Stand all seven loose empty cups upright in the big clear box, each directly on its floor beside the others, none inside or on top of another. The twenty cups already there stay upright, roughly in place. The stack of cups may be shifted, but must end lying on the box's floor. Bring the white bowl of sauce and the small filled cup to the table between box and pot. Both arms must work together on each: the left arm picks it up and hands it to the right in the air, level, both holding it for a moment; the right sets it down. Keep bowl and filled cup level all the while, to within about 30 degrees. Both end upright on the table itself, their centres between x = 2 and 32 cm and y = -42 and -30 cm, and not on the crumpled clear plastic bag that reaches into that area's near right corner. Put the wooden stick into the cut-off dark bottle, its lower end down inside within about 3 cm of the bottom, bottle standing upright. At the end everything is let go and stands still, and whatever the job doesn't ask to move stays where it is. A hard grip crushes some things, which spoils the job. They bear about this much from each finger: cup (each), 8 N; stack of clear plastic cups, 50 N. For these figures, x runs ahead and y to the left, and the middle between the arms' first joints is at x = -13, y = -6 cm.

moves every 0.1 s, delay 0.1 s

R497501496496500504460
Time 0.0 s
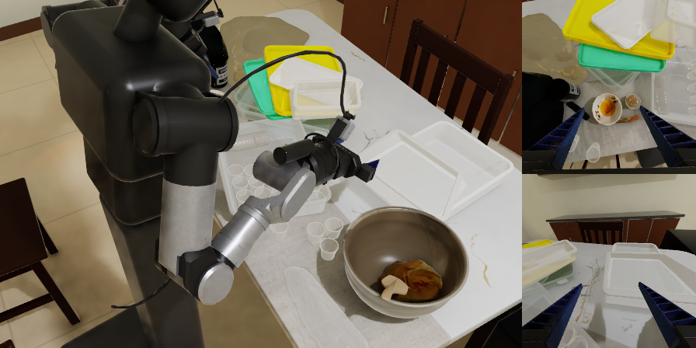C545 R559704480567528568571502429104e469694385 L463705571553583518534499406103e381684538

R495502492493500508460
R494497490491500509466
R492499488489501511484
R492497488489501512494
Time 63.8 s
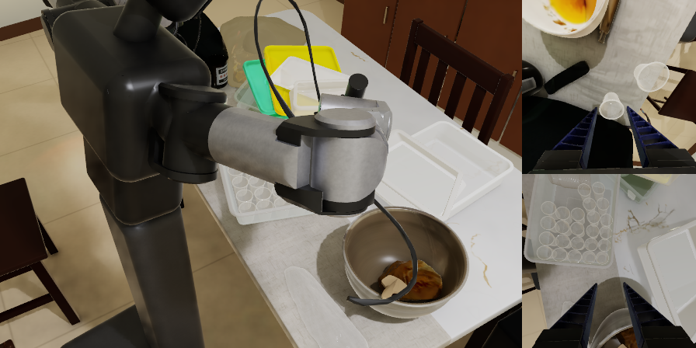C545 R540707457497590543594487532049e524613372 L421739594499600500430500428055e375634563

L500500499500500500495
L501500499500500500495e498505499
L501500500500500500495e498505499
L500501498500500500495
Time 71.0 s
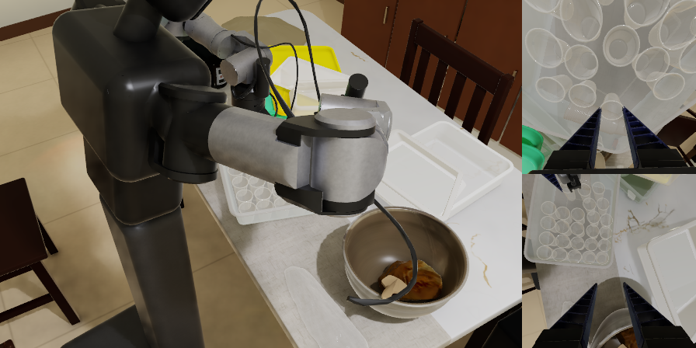C545 R540707457497590543594487532049e524613372 L488738518500600500430500428043e442654556

hold
hold
hold
hold
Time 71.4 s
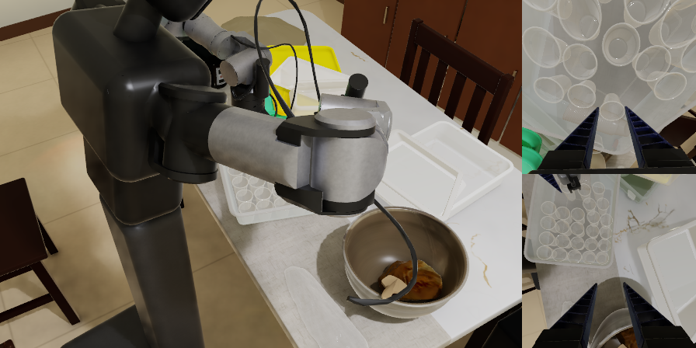C545 R540707457497590543594487532049e524613372 L488738518500600501430500428049e441653556

hold
L500487499500500500506
L500473499500500500506
L497461505
L492457510
L485459515
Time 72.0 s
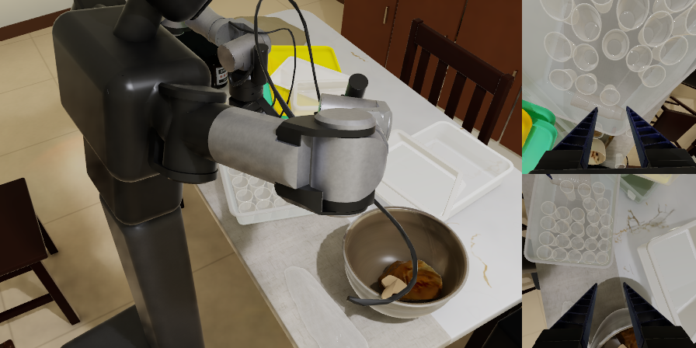C545 R540707457497590543594487532049e524613372 L486726519499600501430500428054e440648559

L479463519
L480469518e477470516
L484474515e480471512
L492486509
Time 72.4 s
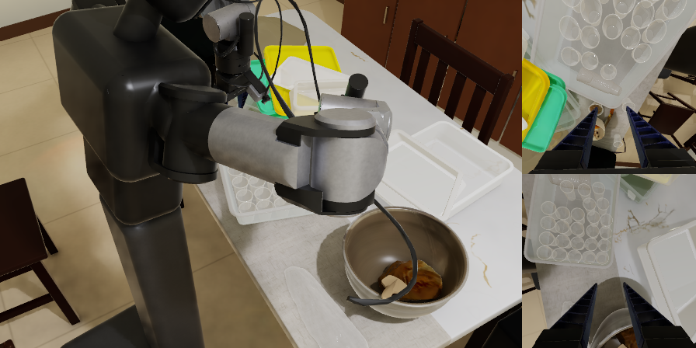C545 R540707457497590543594487532049e524613372 L478712526499600500430500428054e432638565

L498496502
hold
hold
hold
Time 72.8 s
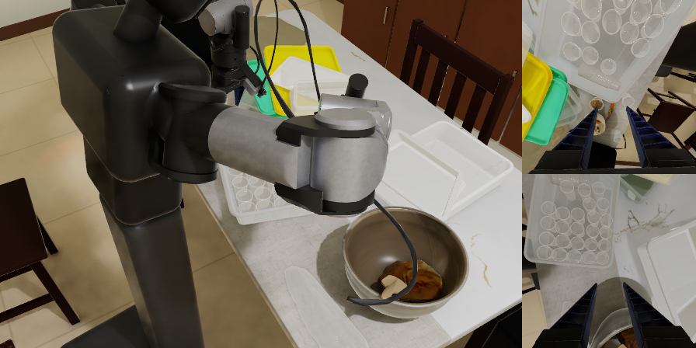C545 R540707457497590543594487532049e524613372 L476710527500600501430500429054e429634566

hold
L498502504e496499502
L493509513499500501500e486497505
L483518526498500502500e473494509
L472525539e459491511
L462529547498499502500e450488509
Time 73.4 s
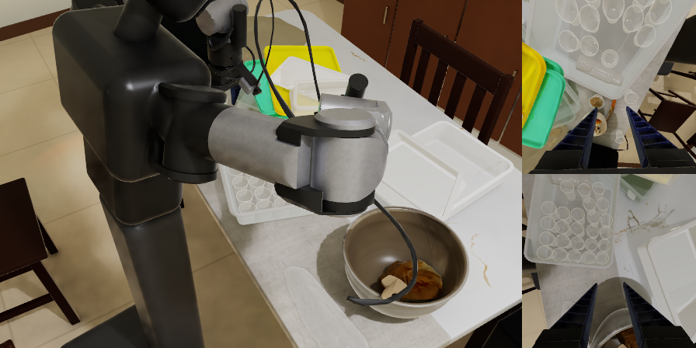C545 R540707457497590543594487532049e524613372 L472714535499600499429499429054e421632568

L451529550498499502500e445484505
L442527553e442480500
L435524550e442478494
L432519545501499500500e446477489
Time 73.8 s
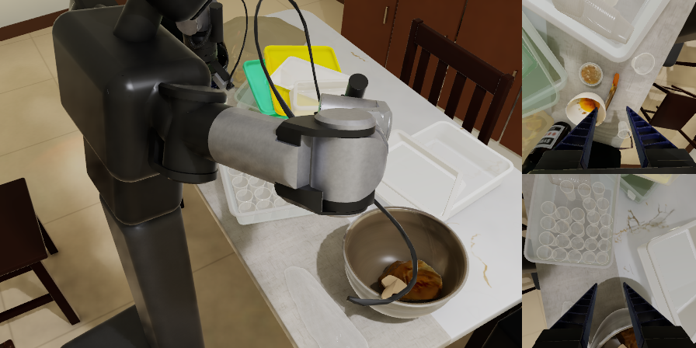C545 R540707457497590543594487532049e524613372 L451726556499600497429497429054e399625569

L435513538e453476485
L441508530502499500500e463479484
L454504522503498500500e473483486
L471502511e485490491
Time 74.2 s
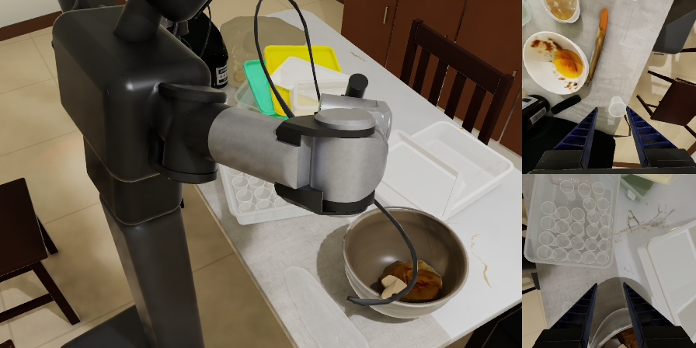C545 R540707457497590543594487532049e524613372 L427730571500600500430500429054e381616564

L488501503e495496497
L497500500
L500500500
hold
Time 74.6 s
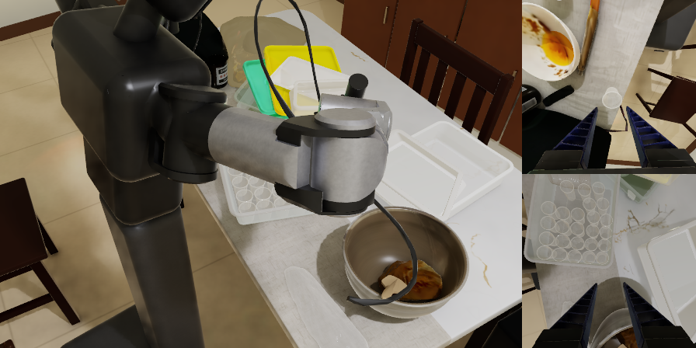C545 R540707457497590543594487532049e524613372 L422730573500600500430500428054e377614562

hold
L498506500
L498512501
L497513501
L497513501
